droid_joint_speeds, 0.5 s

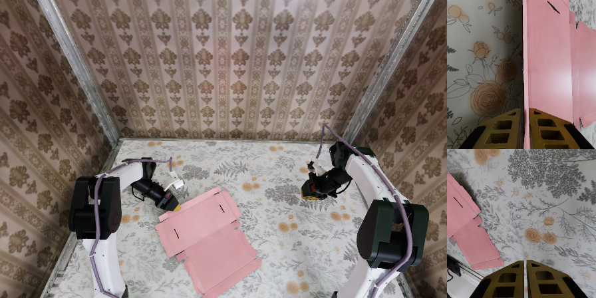R joints -7 107 91 -74 -29 -7, 355 -266 143, 4 48 -88, 1 -88 -48, 0. L joints 0 120 83 -62 42 51, 350 195 52, -13 -67 -73, -69 -47 55, 2. Camera -81 7 856, 67 2 -74, 3 -100 0

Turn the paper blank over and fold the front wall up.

[0.00, 0.01, 0.01, -0.02, 0.01, 0.00, 1.00, 0.00, -0.01, 0.00, 0.00, -0.01, -0.01, 1.00]
